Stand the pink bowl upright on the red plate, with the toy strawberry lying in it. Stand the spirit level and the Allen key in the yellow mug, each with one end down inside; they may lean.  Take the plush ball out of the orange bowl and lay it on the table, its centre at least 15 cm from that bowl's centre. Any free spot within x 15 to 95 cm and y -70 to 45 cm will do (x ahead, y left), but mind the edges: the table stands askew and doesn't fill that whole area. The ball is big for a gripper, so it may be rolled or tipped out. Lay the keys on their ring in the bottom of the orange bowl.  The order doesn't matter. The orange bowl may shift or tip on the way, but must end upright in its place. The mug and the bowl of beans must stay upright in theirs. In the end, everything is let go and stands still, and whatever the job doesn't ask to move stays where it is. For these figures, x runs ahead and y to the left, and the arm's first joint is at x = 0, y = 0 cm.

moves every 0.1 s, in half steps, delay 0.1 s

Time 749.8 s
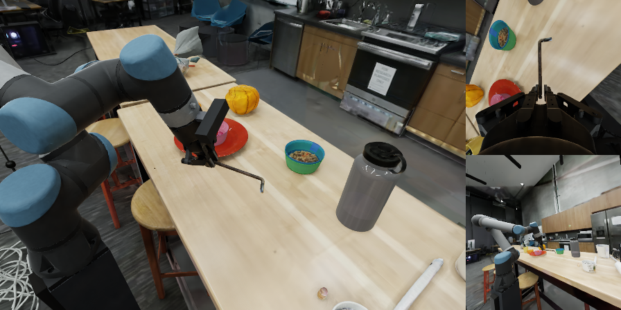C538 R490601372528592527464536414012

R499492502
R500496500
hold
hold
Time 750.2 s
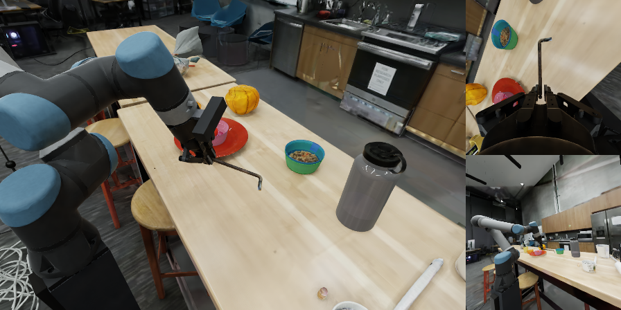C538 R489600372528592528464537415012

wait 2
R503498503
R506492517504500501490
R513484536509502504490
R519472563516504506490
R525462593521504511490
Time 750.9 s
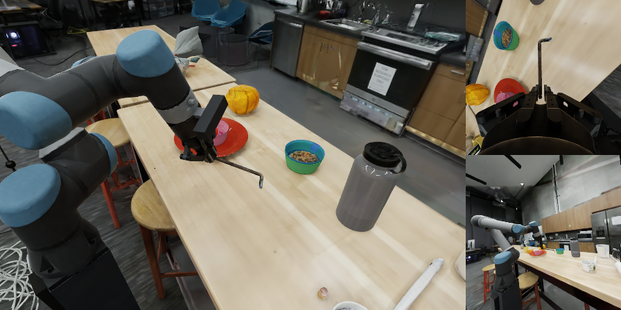C538 R490599374528591530463539416012

R528452623528506516490
R529442654532506521490
R523436682537508526490
R517432708539508534490
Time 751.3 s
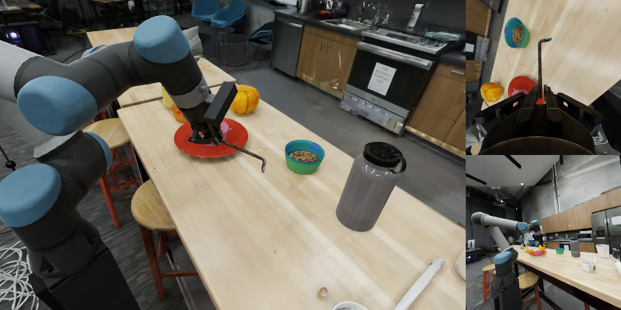C538 R494592389524588540458547422012

R505428733540508540490
R488428756540508548490
R485446701530504540490
R468448716529504544490
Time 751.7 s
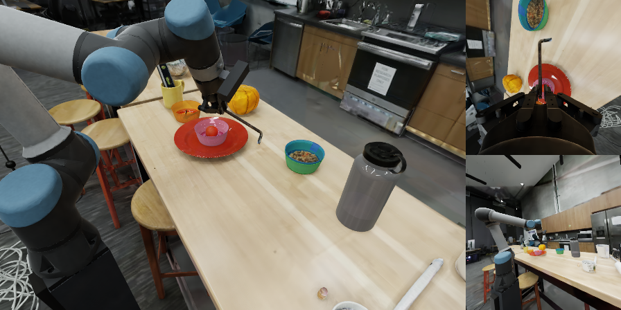C538 R495585413514584553449551431012

R450450728526504549490
R426450755524502558490
R435462707518502549490
R415464718515500554490
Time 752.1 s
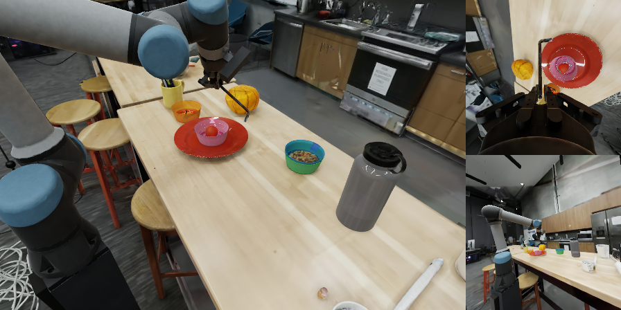C538 R491578439499578562438548438012

R394466725512500559490
R367468740509498564490
R388476692504498552490
R371478692501496553490
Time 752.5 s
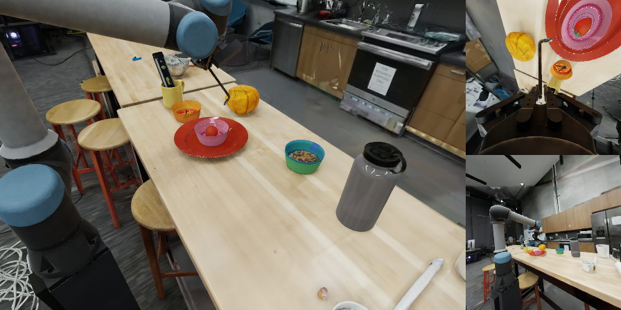C538 R478573470479571567427534441012

R358482687497496554490
R342484688495494557490
R330488683491494558490
R332492664490494554490
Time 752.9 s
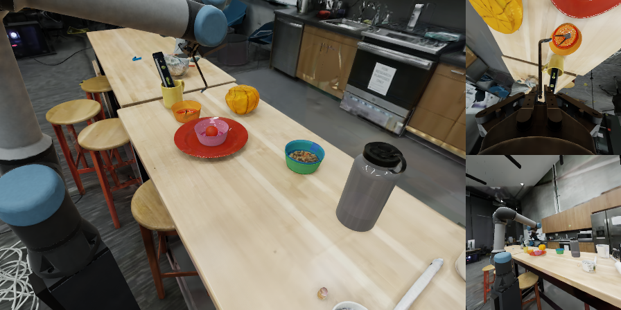C538 R464571489465566567422519440012

R345496640488494546490
R368498610489494538490
R400500580490494527490
R434502551494496518490
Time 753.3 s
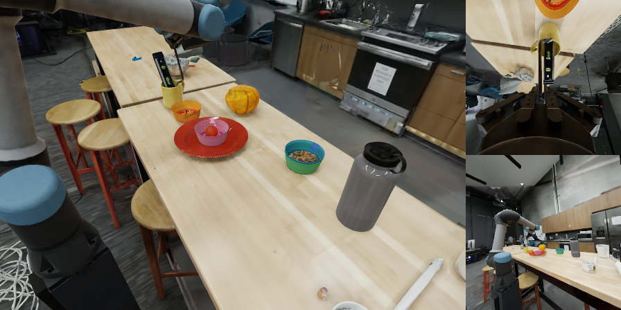C538 R446569506451560563422501438012

R460504528496496509490
R477504516497498505490
R487504507
R491504504
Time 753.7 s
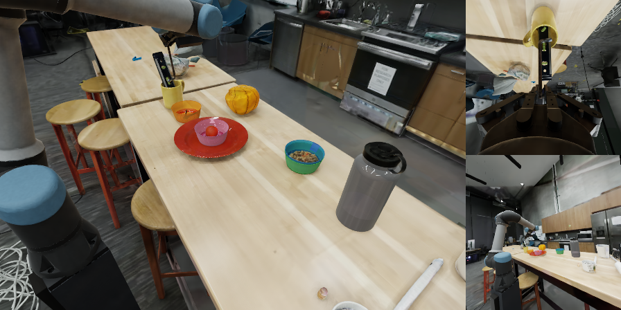C538 R440569511447559561422496437012

R492506502
R494506501
R496504501
hold
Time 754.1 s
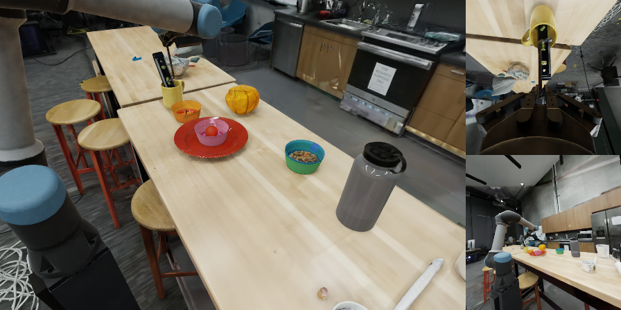C538 R439569511447559561423495437012

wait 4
R504512499
R503524497
R505536497
R505538497
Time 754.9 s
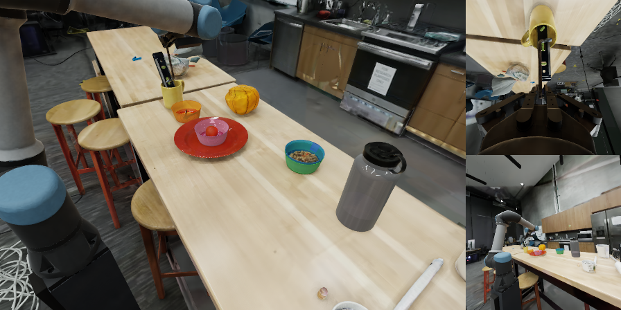C538 R439571511446559561423495437012

R505542495
R507544494
R507548494
R507546494
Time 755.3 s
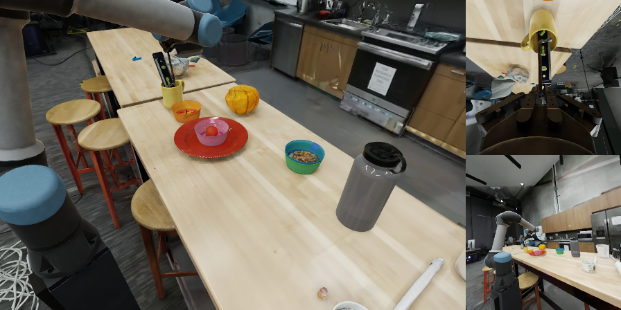C538 R439575511446559561423495437012

R507546494
R507548494
R507548494
R507546494
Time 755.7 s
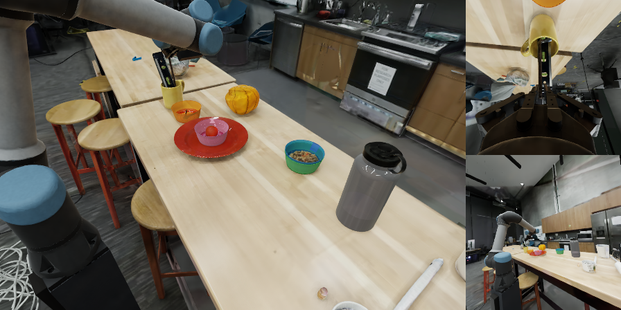C538 R440581510447559561423495437012

R505546495
R507546494
R507548494
R507544494
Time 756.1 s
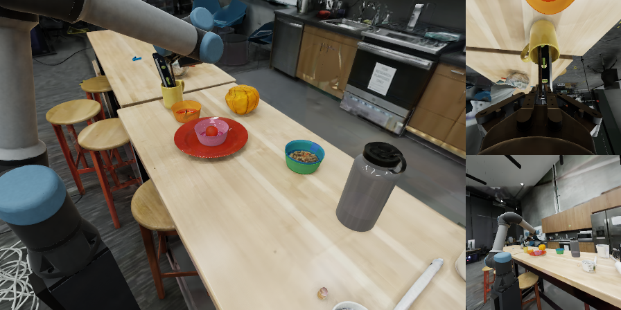C538 R440586510447559561423495437012

R505538497
R505534497
R503526497
R503522497
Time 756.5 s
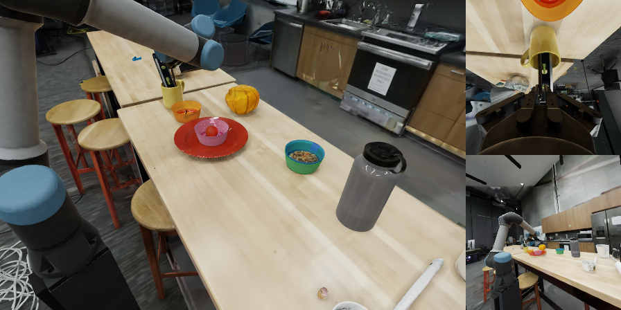C538 R441591510447559561423495437012

R503514497
R503510497
R501506498500500502520
R501504498500500502520
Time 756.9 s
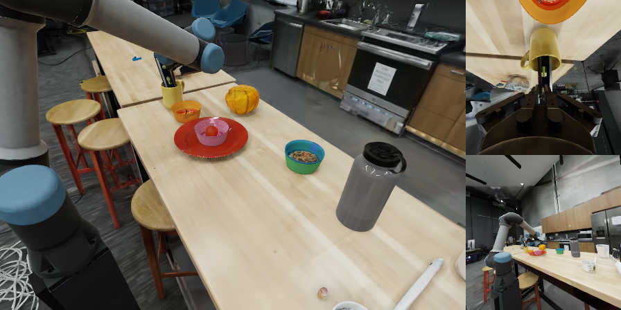C538 R441592509447559561423495437012

R501504498500500502520
R501504498500500502520
R501502498500500500514
hold
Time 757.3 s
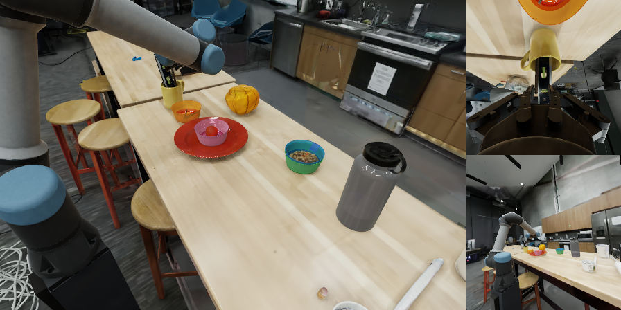C538 R441593509446558561423495437032

hold
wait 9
R510482489
R521468476
R540442460
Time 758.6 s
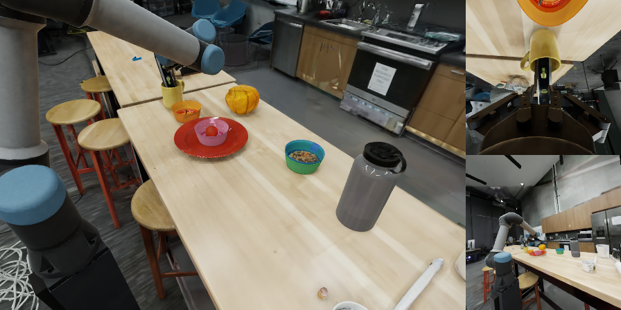C538 R441592508446559561423495437032

R555420446
R565396453
R568378467
R561380481502500500540
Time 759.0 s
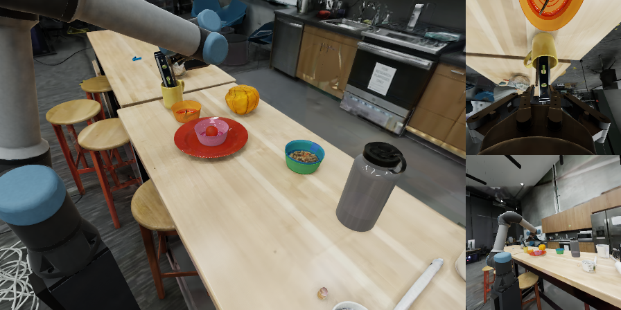C538 R447584503446559560423495437032

R555386491502500500540
R540416494502500500540
R526444498500500500540
R516468498500502500540
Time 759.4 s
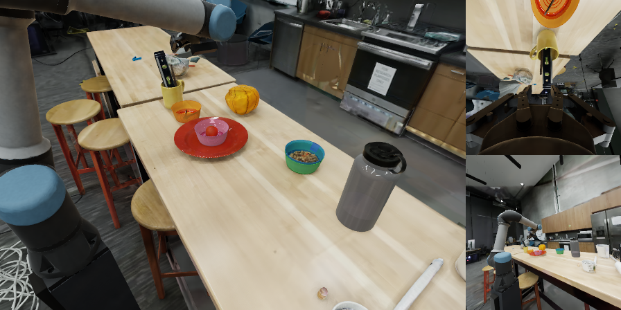C538 R454571502446559561423495436058

R508484500500502502527
R506492501500500500513
R504496501502500500513
R502496501
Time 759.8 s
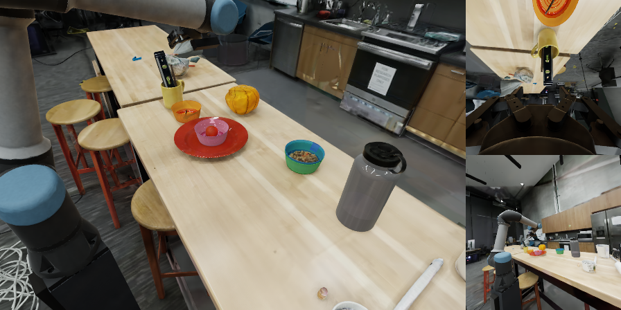C538 R454569502446559561423495437084

hold
hold
hold
hold
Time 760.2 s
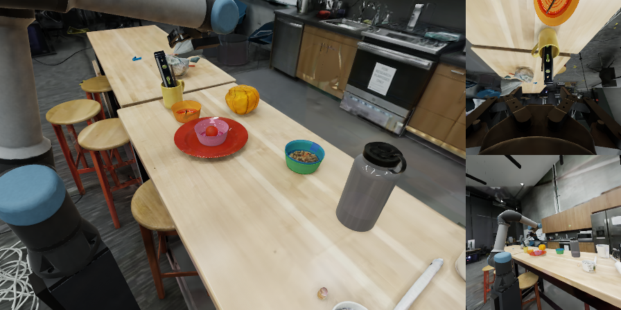C538 R455568502447558561423495437084

hold
hold
hold
hold
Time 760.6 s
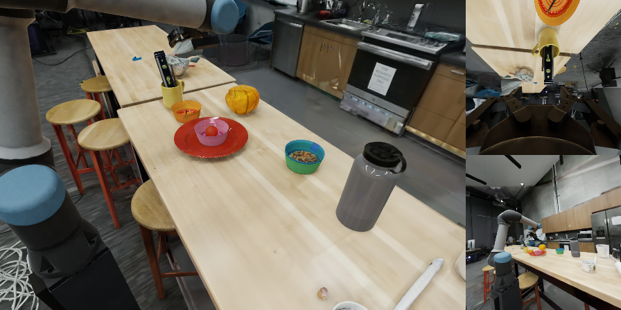C538 R455568502447558561423496437084

hold
hold
hold
hold
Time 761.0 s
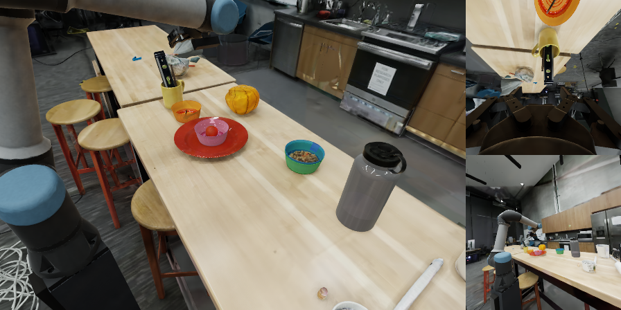C538 R455568502447558561423496437084

hold
hold
hold
hold
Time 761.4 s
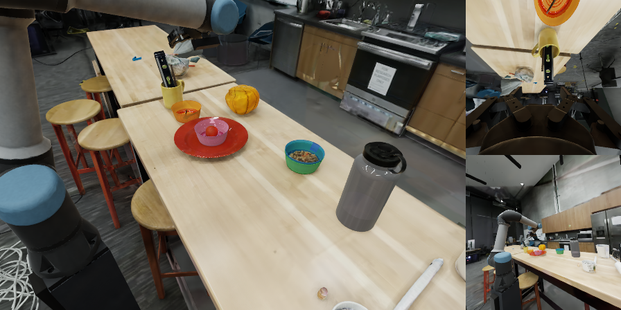C538 R455568502447558561423496437084

done
